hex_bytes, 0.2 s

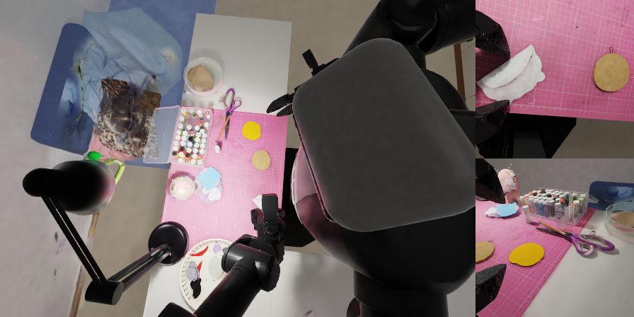R 124 770 316, -77 58 -26, 55 82 19, 85. L 111 863 -30, 7 92 38, 100 -9 2, 63. Camera 882, 0 98 19, 100 0 0

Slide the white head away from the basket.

80080080080080080014A81B7D980A7C183781E519
